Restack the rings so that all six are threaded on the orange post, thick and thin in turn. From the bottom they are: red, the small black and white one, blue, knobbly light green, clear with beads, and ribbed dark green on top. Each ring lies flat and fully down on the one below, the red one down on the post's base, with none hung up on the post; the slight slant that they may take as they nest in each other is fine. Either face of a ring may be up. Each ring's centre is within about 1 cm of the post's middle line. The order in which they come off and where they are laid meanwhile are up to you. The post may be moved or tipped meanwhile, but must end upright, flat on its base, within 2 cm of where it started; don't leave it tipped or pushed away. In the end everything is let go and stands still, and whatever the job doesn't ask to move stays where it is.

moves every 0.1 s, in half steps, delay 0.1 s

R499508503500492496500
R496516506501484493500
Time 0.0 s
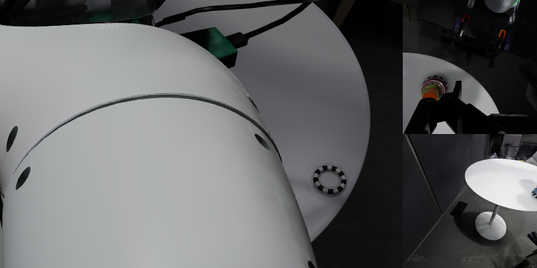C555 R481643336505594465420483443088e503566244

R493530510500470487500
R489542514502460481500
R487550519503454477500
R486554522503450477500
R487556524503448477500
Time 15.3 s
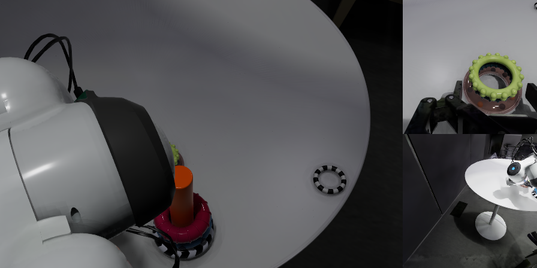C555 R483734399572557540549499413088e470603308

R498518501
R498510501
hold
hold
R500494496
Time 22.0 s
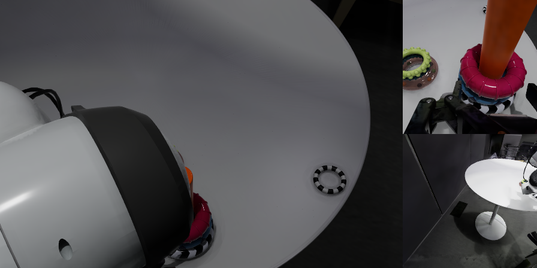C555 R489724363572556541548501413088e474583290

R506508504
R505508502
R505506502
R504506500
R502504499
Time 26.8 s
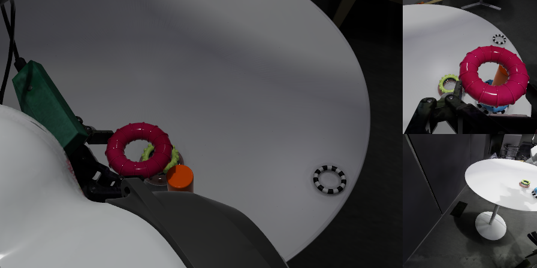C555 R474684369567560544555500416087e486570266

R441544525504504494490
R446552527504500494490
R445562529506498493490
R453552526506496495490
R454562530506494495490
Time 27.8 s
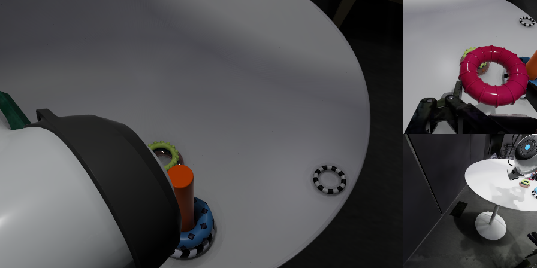C555 R459707378564559549562497422087e472581285

R461582531508490498490
R470566525508492498490
R475570522508496498490
R478568519508500498490
R480566518508500498490
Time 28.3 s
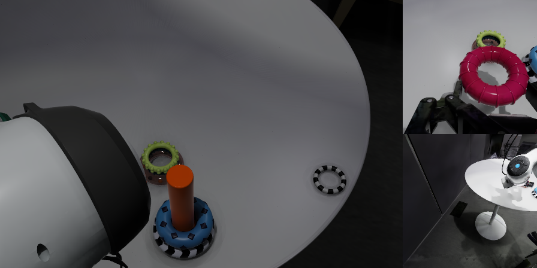C555 R456721381561559552567497425087e467589293

R482558517508502498490
R484550514508502498490
R486542513509502500490
R487534510509500500490
R489526509509500500490
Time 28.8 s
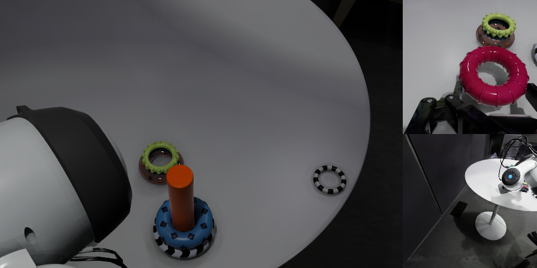C555 R455731382561559552566497425087e463596298

R490516507508500498490
R490514507508502498490
R489514505508502498490
R489514505509502500490
R491516504509500500490
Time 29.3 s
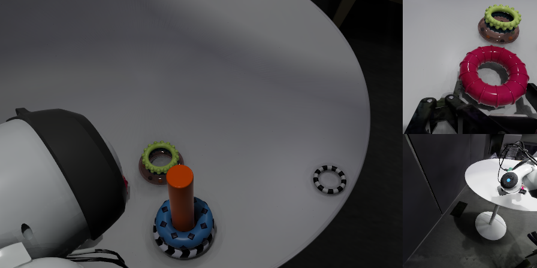C555 R455735382561559552566497425087e462598299

R491512504509500500490
R491506504508500498490
R491500504508502498514
R491498504508502498500
R491496504508502498500
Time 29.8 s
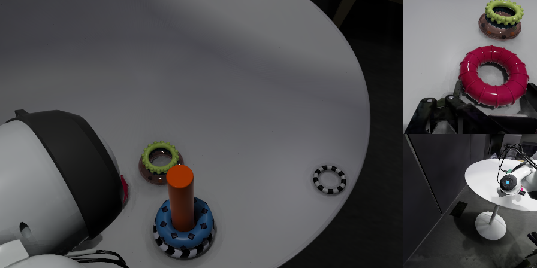C555 R455737382561559552567497425088e461600300

R493496503508502498500
R495496502506502499500
R498498501
hold
R503498501
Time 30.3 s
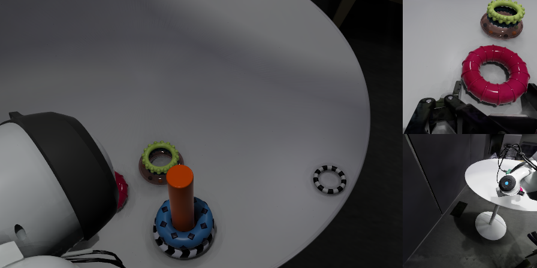C555 R453737383561558554566500425088e460600300

hold
hold
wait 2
R485492487
R470488474
R456466447
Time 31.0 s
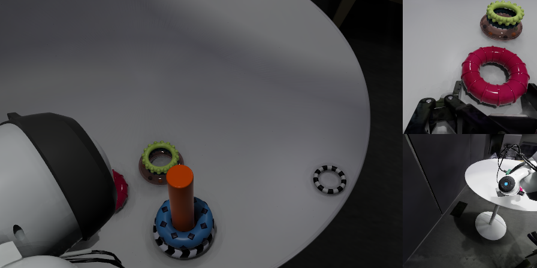C555 R453736382562557554566500425088e460600299

R445446424
R471436408
R505434396498506501500
R532442402498506501500
R567458416496508502500
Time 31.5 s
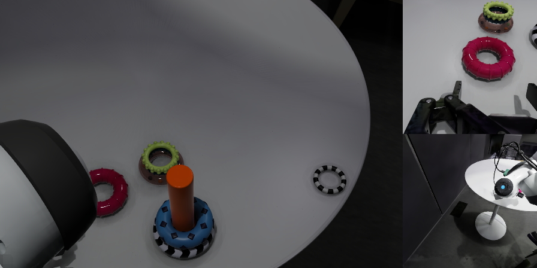C555 R446730371562556555566500425088e459595294

R588470429496510502500
R601480438496510502500
R610488447495510504500
R611492454496508506500
R606496458496506506500
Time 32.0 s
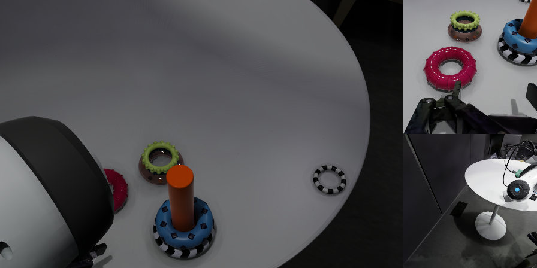C555 R461728363566554552562499421088e463589290

R598500464497504508500
R585502470495504509500
R570502475495502509500
R558502478495502509500
R541500479495502509500
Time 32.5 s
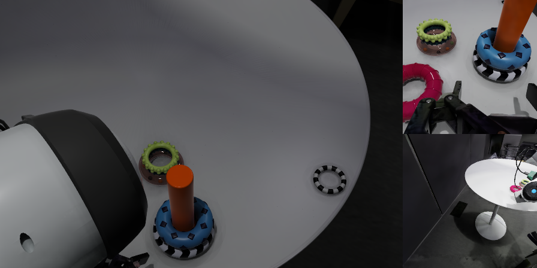C555 R476729360568554550560499420088e467587290

R532502483497500508500
R524502489497500508500
R521504493497500508500
R521506493495500509500
R521510493495500509500
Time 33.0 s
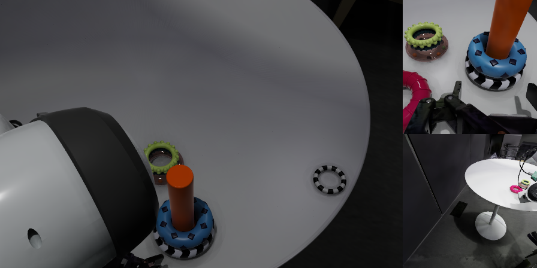C555 R481730361568554550560499420088e469586291

R521512493495500509500
R519512493494500507500
R514510492494500507500
R508510490494500507500
R505510487494500507500
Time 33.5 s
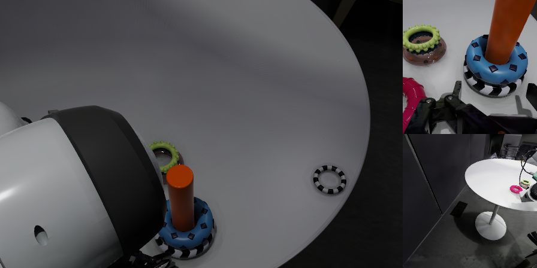C555 R484731362568554550560500420088e470586292

R505510487494500507500
R505510487496500506500
R506506489496502506500
R505502491
R500498496
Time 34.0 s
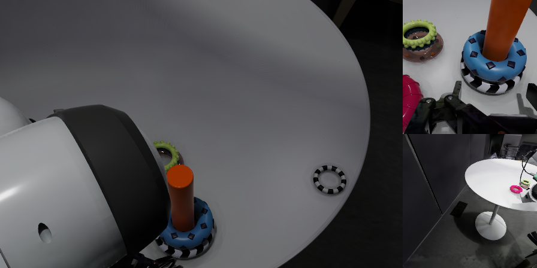C555 R484733360566557549559499420088e471586292

R499494498
R497492499
R497492499
R497492499
R498496496
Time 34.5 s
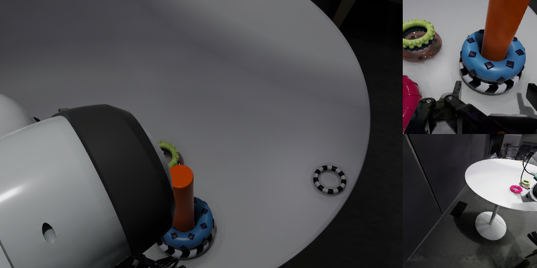C555 R484732360566557548559500419088e471586292

R498498496
hold
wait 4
R510502507
R517502512
R523502516
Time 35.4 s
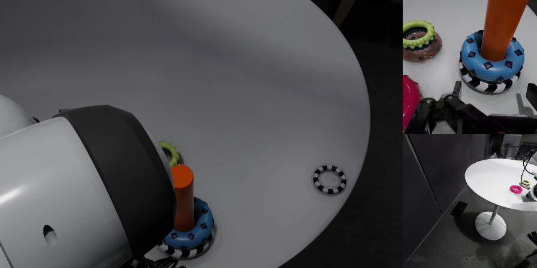C555 R484732360566558548559500419088e472585291

R524504518
R522504519
R520506519
R518506520
R514506520
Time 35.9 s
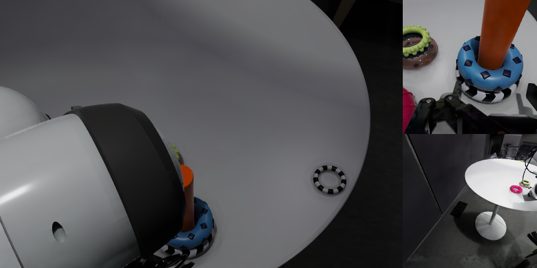C555 R488731362567557548558500419088e473585292

R511508519
R510508517
R506508517
R505508515
R502508514
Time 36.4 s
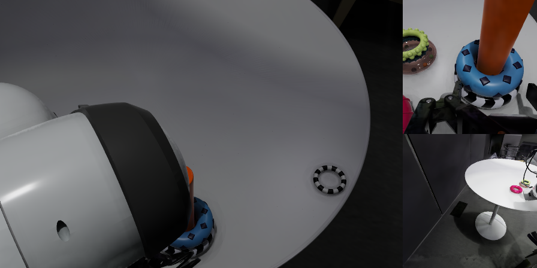C555 R490731362567557548558500419088e474585293

R502508514
R502508514
R502508514
R501506513
R501506511
R499508507
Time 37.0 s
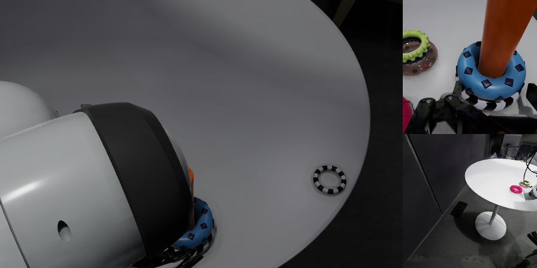C555 R490731364566558548559501419088e474586293

R500508504
R498506501
hold
hold
hold
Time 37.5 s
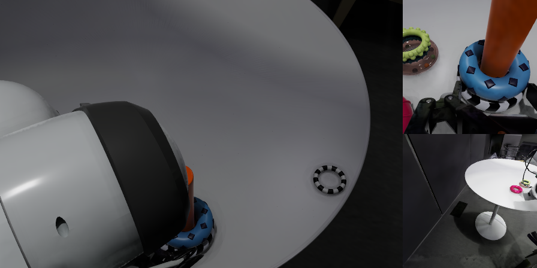C555 R490733364566558548559500419088e473586294

R499496498
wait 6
R503496501
R506496504
R509496505
R510496508
R510498508
R509498509
R508498507
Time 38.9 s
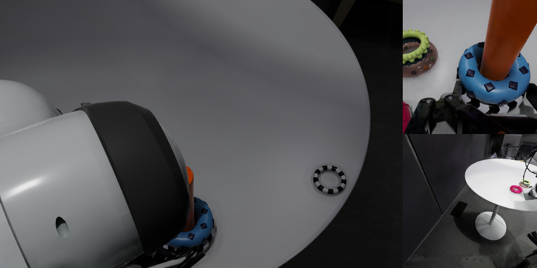C555 R491733365566557548559500419088e473587294

R505500506
R502500505500498500486
R502500505500498500486
R502500504500498500487
hold
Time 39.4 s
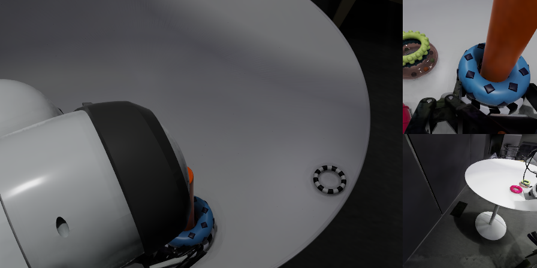C555 R492732365566557549559500420087e474587294

hold
hold
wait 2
R501484488
R500468476
R499440474
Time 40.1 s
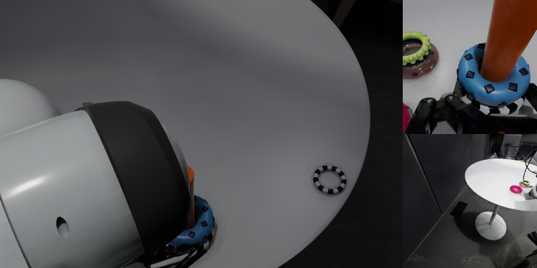C555 R492732365566557549560500420087e474586293

R499412474
R500384476
R500366476
R504356474
R507354473
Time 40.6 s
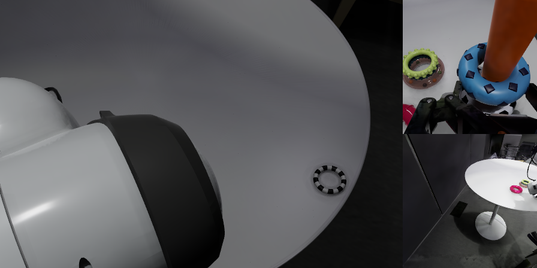C555 R491719365565558550561500421087e480578284

R509354472
R509356472
R509360472
R509366472
R499376478
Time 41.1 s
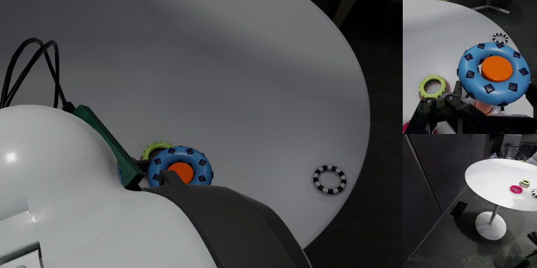C555 R491694366565558550561501421087e490569266

R489386485
R469432503
R450474521
R436508538498502496490
R445522534498504495490
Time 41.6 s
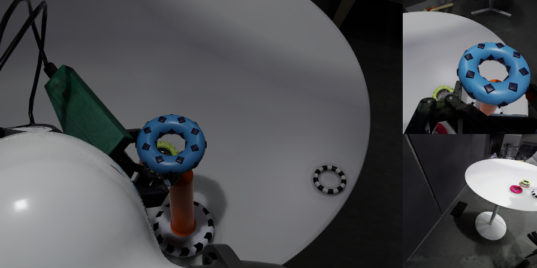C555 R486679369563558552562503422087e494567257

R440534541498504495490
R433540546498504495490
R424544550498504496490
R433538542498506496490
R431542542500506496490
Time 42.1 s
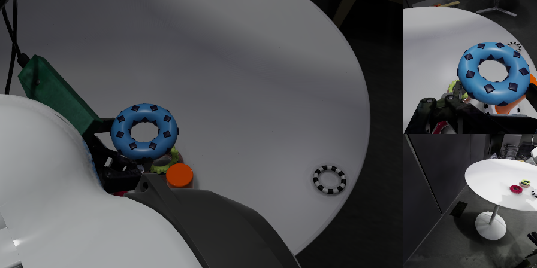C555 R476684377562558553565501424087e487570267

R430546543500506496490
R424550546501506497490
R435542536501508497490
R435548536501508497490
R432550538501508497490
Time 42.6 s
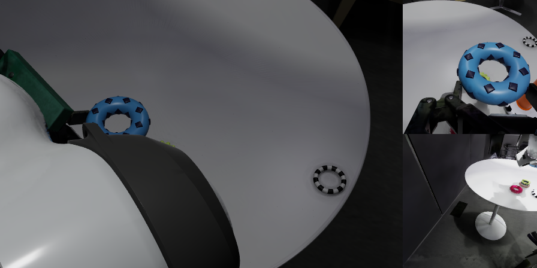C555 R465690385561558553566500425087e479575278

R424556541501508497490
R437548531501508497490
R435554532503508497490
R434558533503506497490
R429564537501506497490
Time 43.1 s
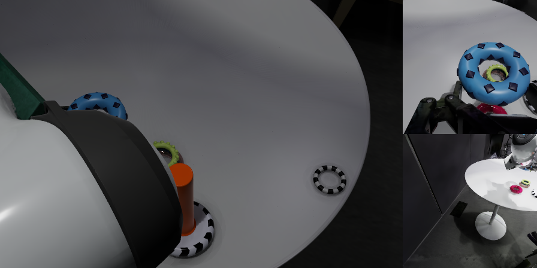C555 R455698393561558554567500425087e472583287

R440554527501508497490
R439558530501508497490
R435562532501508497490
R428568535501506497490
R441560525501506497490
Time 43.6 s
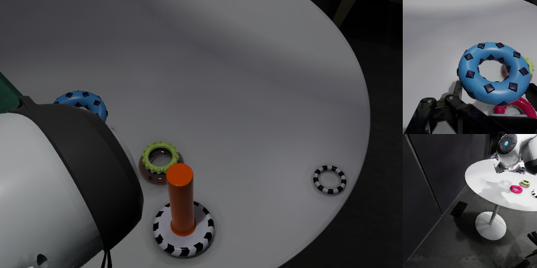C555 R446705400560558555567501426087e466591294

R440568523500506496490
R440574523498506496490
R436580527499506498490
R448566517498508496490
R460574509498508496490
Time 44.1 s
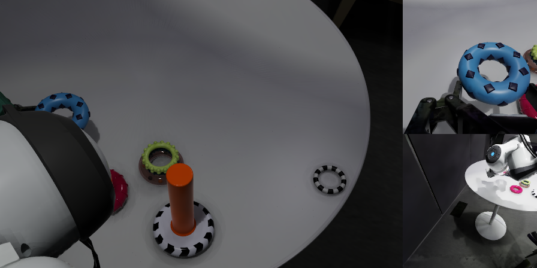C555 R436716408559558557568501427087e459603301

R469578503498508496490
R473580499498508496490
R477572497498508496490
R481564493499508498490
R484554490499508498490
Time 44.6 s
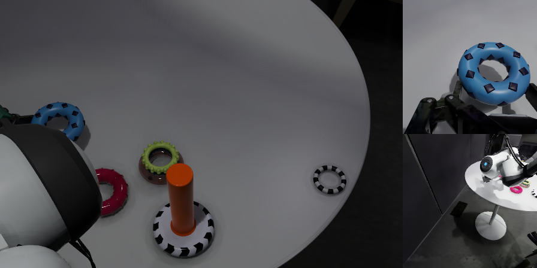C555 R433726410559558556569500427087e455612305

R487548486501508497490
R489542485502508499490
R490534483502508499490
R490532483502508499490
R491530484502508499490
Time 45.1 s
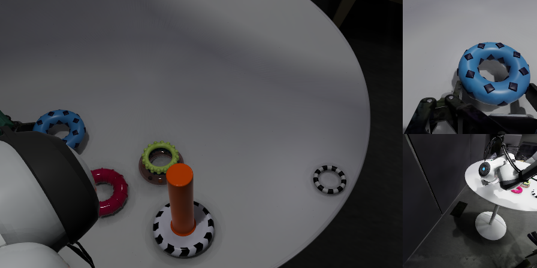C555 R433732410560558556568499427087e454617307

R491532484502508499490
R493534484502508499490
R493530484502508499490
R493526484502506499490
R493520484502506499514
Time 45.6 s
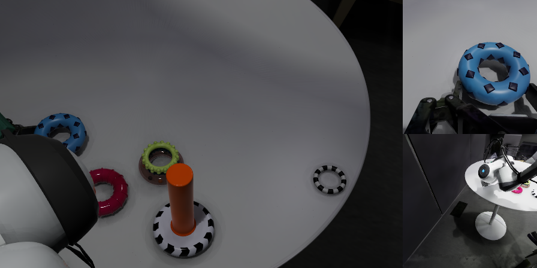C555 R433735411560558555568499427087e453619307

R493516484502506499500
R491516484502506499500
R491516484502506499500
R493514484502506499500
R496510486502506499500
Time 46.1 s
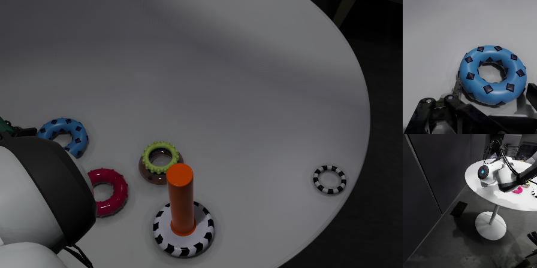C555 R431736409560558555567500426088e453620307

R499504494
R504500498
R505498502
R505498502
hold
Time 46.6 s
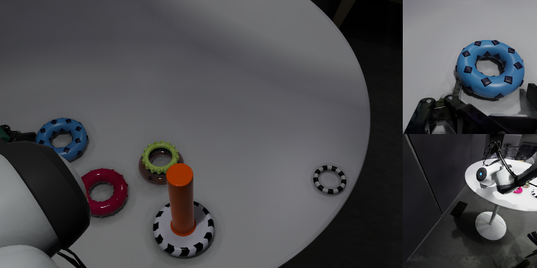C555 R431737409562557554566500425088e451621306

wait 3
R484494485
R470488474
R459478448
R454466429
R461464430
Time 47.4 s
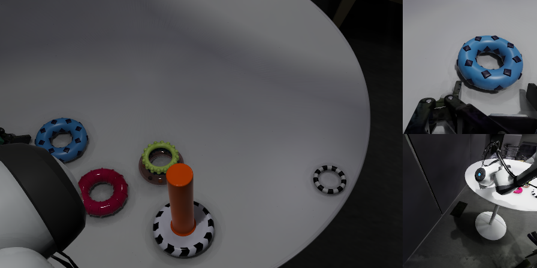C555 R428737406562557554566500425088e450620305

R493468417
R525476410
R546484404
R563484403
R571482406
